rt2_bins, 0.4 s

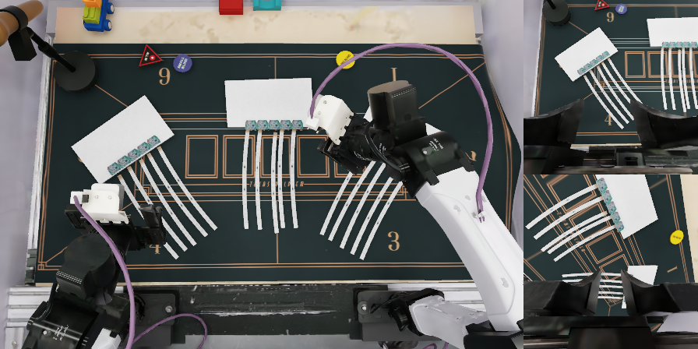R 351 -151 143, 30 45 -84, 87 -48 6, 42. L 222 266 151, 79 -1 -62, -1 -100 1, 93. Camera 209 17 813, 12 -1 -99, -1 -100 1

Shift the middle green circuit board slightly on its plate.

0 151 147 110 137 129 163 141 128 128 128 128 128 128 1
